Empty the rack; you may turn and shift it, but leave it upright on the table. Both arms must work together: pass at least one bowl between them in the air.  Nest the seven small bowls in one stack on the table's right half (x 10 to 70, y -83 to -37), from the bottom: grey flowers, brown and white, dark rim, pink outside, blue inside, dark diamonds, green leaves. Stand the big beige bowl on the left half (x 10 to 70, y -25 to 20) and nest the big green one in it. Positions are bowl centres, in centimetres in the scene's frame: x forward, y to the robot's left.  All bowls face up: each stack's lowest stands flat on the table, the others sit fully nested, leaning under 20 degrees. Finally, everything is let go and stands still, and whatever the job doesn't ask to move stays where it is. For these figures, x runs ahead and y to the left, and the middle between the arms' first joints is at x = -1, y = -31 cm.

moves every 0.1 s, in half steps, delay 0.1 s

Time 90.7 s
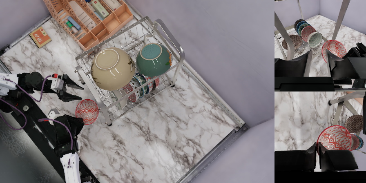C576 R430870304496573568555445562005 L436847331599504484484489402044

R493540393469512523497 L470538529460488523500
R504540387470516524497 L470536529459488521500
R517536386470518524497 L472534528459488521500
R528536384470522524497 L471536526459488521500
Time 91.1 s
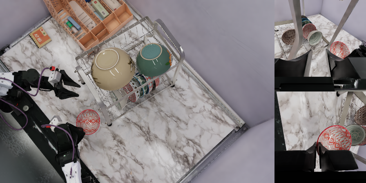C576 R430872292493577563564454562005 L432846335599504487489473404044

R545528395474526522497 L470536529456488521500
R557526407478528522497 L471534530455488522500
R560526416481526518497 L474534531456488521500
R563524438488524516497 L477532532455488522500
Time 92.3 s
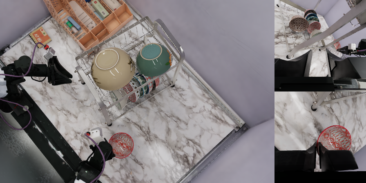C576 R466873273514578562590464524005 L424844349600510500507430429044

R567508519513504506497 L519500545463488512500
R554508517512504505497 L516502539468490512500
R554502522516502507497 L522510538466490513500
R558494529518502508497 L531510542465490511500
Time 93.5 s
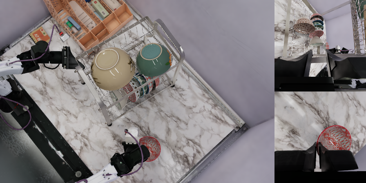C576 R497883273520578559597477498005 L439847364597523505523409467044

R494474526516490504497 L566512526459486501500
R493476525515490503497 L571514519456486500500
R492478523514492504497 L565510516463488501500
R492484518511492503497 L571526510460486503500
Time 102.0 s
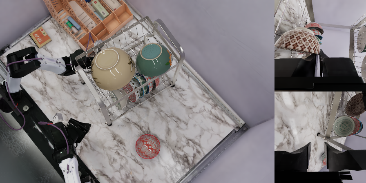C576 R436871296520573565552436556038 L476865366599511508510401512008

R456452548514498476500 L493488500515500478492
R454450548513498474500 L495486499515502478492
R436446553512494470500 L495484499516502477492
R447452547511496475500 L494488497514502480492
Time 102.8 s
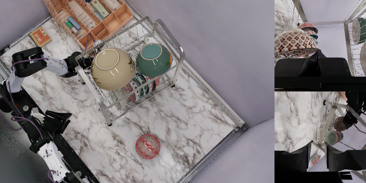C576 R416865307527567569529426560038 L476862365600496507496400503000

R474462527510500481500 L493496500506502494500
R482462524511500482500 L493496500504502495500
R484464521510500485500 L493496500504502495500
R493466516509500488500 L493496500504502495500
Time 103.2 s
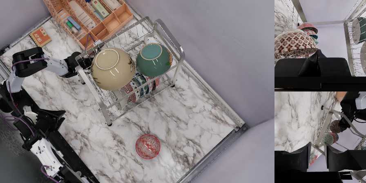C576 R411864310529564571522423560038 L476862365600495507495400503000

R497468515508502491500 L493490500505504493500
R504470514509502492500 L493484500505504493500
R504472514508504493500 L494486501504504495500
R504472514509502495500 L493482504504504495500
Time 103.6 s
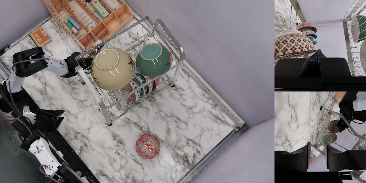C576 R410863310530563571520423560038 L476861365600493505493400501000

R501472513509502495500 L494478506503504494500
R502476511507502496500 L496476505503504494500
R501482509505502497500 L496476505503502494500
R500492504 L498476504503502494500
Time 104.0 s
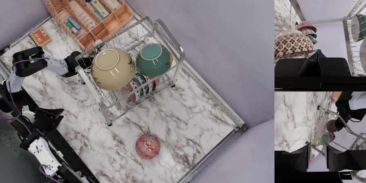C576 R410861311532561573519421558038 L476861365600493504493400501000

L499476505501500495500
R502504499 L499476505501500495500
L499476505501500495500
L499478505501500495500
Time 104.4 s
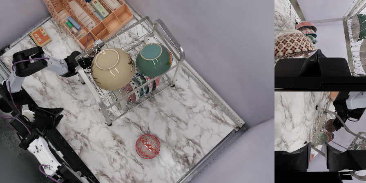C576 R410859312533559573519420557038 L476861365600493503493400501000

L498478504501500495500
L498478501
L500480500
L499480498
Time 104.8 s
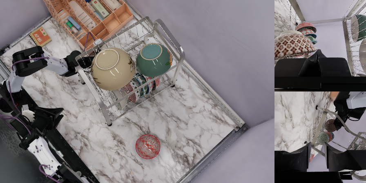C576 R410859312533560573518420557038 L475861366600493503493400501000

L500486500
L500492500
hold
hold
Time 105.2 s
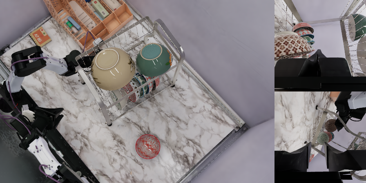C576 R410860312533560573518420557038 L476858365599490503490400500000

L500504500
L500504500
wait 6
L496504500494498513514
L490504503486496524509
L484508505479494535539
L480518505476492542530
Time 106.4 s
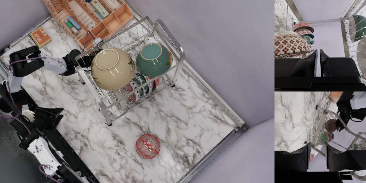C576 R410860312533560573518420557038 L475856365600494503494400502014

L478546506473492548523
L479572508472492551500
L482582508475492549500
L482578508478492545500
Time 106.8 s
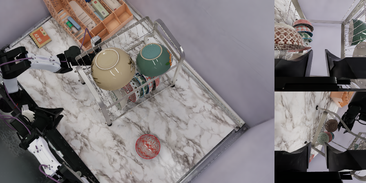C576 R410860312532560573518420557038 L473853365600508504507401511040

L480564509479492540500
L482550508482492536500
L484536509487492529500
L491526508490492519500
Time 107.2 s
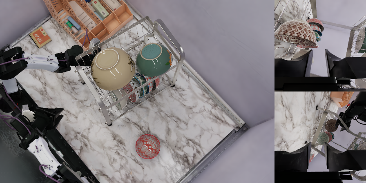C576 R410860312532560573518420557038 L471860365597525505523405520040

L493522508494494513500
L495518507496496509500
L497514506498496508500
L497512506497496506500
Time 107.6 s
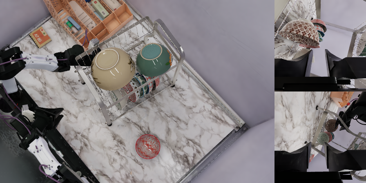C576 R410860312532560573518420557038 L470862366595530505528407522040

L499510505499496505500
L499506505
L500504504
hold
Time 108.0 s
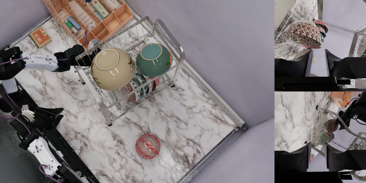C576 R410860312533560573518420557038 L469863366595532506530407523040

hold
hold
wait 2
L514502504498500501500
L526504508498500504500
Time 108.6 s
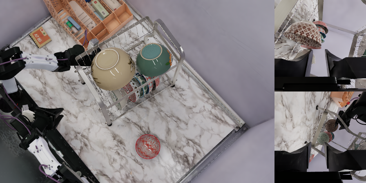C576 R410860312533560573518420557038 L470863367594532507530408524040

L535508508496498505500
L534528506495498507500
L522550501494500513500
L517560497495500515500
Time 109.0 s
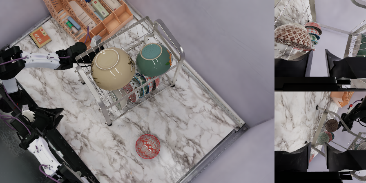C576 R410860312533560573518420557038 L474857368596528508526406523040

L518554494496500514500
L520556495497500511500
L523556496497500511500
L525558499499498510500
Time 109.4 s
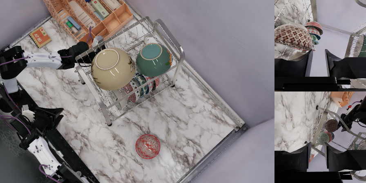C576 R410860312533560573518420557038 L476858368595530506528407524040

L525558504500496512500
L521558509500492512500
L516560512501490513500
L513560514503490512500
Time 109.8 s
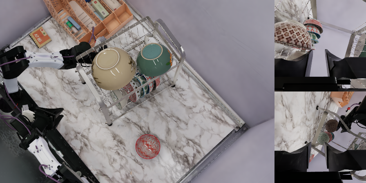C576 R410860312533560573518420557038 L478858366596529502528407525040

L513560514503490512500
L513560514503490512500
L513560514503490512500
L513560514503490512500
L513560514503490512500
L511560515503490512500
L511560515503490512500
L513560514503490512500
L511560515503490512500
L513560514503490512500
L500500500500500500500
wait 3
L484506505502496503500
L450512510502492508500
L434516513503490512500
L439520510502492511500
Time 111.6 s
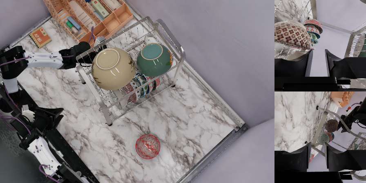C576 R410860312533560573518420557038 L476857367595530504528407525040

L465522504502496508500
L484532496502500508500
L488540491502502511500
L488538491501502509500
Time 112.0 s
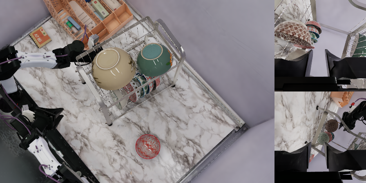C576 R410860312533560573518420557038 L471855369595531508528407526040

L488536491501502509500
L491532492501502509500
L494520494
L500508496
